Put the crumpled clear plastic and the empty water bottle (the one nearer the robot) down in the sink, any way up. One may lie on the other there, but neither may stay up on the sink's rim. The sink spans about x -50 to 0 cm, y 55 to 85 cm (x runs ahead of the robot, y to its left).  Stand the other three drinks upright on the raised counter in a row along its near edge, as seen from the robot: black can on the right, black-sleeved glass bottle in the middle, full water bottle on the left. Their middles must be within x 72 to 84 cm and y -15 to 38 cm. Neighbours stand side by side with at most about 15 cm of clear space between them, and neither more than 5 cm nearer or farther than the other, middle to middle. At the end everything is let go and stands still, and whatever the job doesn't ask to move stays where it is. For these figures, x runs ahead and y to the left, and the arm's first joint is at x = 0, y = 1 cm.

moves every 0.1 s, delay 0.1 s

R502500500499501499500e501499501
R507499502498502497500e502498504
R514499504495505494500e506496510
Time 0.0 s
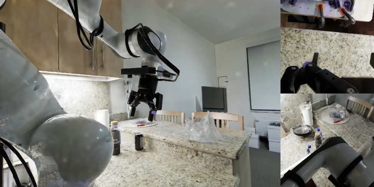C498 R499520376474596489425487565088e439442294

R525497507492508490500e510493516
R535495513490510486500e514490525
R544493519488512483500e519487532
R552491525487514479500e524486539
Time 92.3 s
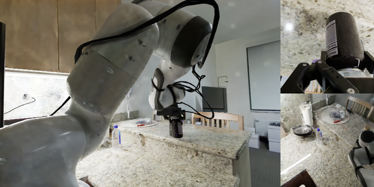C498 R559542466530583546413504550066e517459326

R540482512504503502490
R536484516505503502490
R533486518505503502490
R533489519504502502490
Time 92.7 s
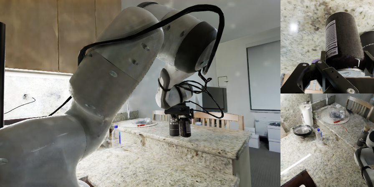C498 R571541465532583545416504554066e520462325

R533490520504502502490
R529491521504502502490
R525493521504501502490
R520495521504501502490
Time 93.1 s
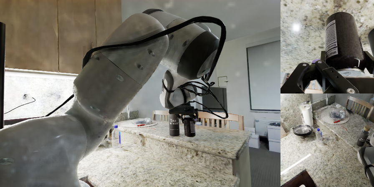C498 R577542466533583545417503556066e522465327

R516496520504500502490
R512497517504500501490
R509498514504500501490
R508498512504500501490
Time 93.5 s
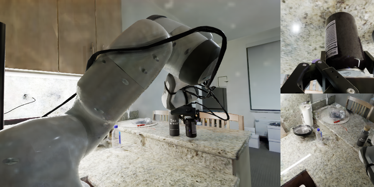C498 R580544468533583544417502556066e524468330

R508497512504500500490
R509497512504500500490
R508497513505500500490
R508496513505500500490
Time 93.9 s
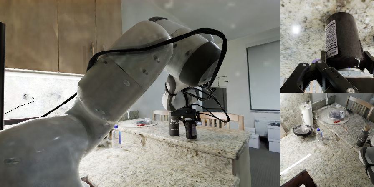C498 R580546468532584544417502556066e524468330

R508498513505500500490
R508498513505500500490
R508498513505500500490
R508498513505500500490
R508498513505500500490
R506498511504500500490
R504498509503500501490
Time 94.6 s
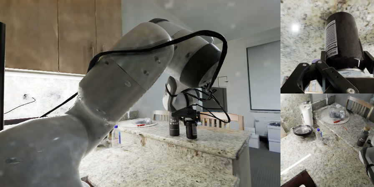C498 R582546470532583545417502556066e525469331

R502497505
R500497502
R499497500
R499497499
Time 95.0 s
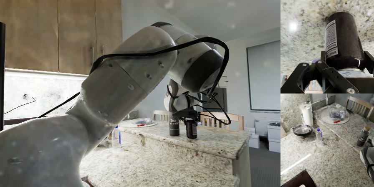C498 R583546472532582547417499556066e526471332

R499497499
R499497499
R499497499
R499497499
R499497498
R499498498
R500498498
R500499497
R500499497
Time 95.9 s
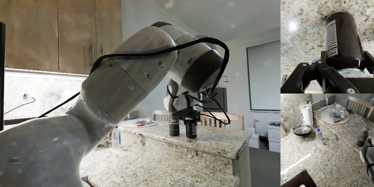C498 R582546472531582548417499556066e526471332

R500499497
R500499497500500499522
R500499497500500499522
R500500497500500499522
R499502497499500500515
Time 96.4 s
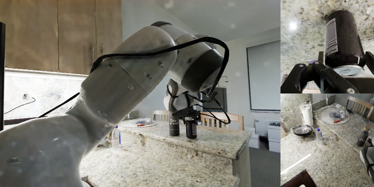C498 R582545472532582548417499556073e526471332

R493492490498501499505
R486480482496501498500
R472465476494501496500
R460456472492501494500
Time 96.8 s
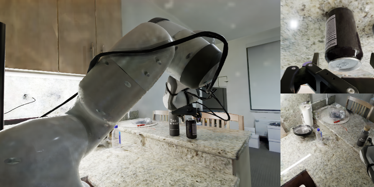C498 R581540471533581548417501555088e524468330

R453464480491499495500
R450476488491498496500
R452486497492497498500
R468493498495498499500
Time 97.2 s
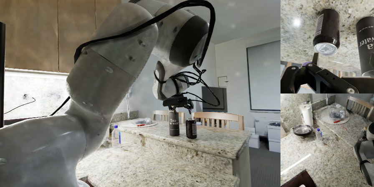C498 R568528468536582545415509552088e515458326

R471497504497498501500
R470498509498497502500
R464499515499496503500
R471498514499497502500
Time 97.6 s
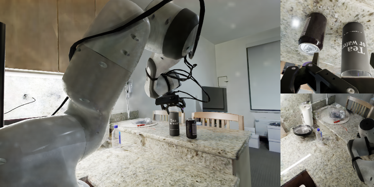C498 R557527469535583543413512548088e511454327

R468500517499496502500
R466501519499497503500
R461502522499496503500
R469501518500498503500
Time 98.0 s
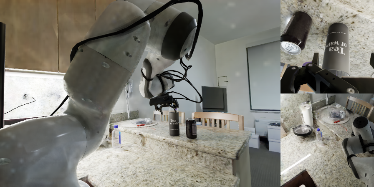C498 R547528474532584545410512542088e510454330

R468502519500498503500
R467503520500497503500
R463504522500497503500
R471504519500498503500
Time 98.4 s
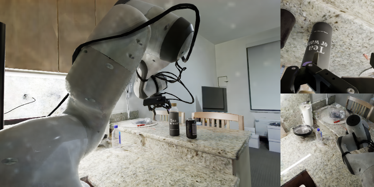C498 R536529479529584546408511537088e509454333

R469504519500498503500
R468504520500497503500
R464504523500496504500
R471503520500497503500
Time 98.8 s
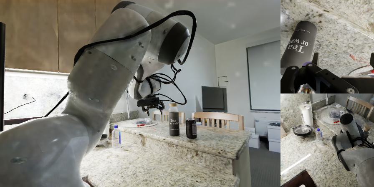C498 R526530483526584547406510533088e508454336

R469503521501497504500
R467502523501497504500
R463502525501496504500
R470502523501497504500
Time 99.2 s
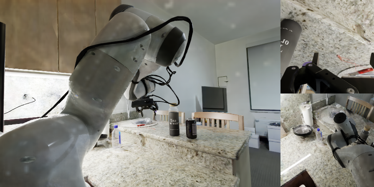C498 R515532487523585548405510528088e507454340

R468502524501497504500
R467502524501497504500
R462503526502496504500
R470502523502497504500
